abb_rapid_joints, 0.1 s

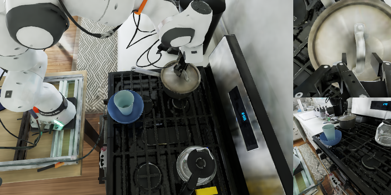R joints -5 17 14 -110 -5 126 57, 609 85 176, 0 0 -100, 71 70 0, 45. Camera 395 -406 905, 5 45 -89, 100 -9 0
MoveAbsJ [-5.2,17.2,14.1,-109.9,-4.8,126.5,56.8], vmax, fine, tool0;
g_MoveTo 44.6;

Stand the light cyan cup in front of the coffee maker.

MoveAbsJ [-5.5,15.3,14.3,-108.9,-3.9,123.7,56.2], vmax, fine, tool0;
g_MoveTo 44.7;
